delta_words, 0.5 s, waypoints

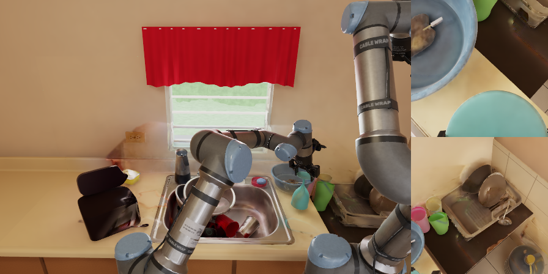R 644 163 917, 38 82 43, 75 0 -66, 87. L 480 693 1115, 24 94 23, 69 0 -72, 76. Camera 875, 0 40 92, 100 0 0

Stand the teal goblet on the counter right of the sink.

R right 0 ccw 1 open 1 L left 1 down 9 away 1 tipaway 0 close 40
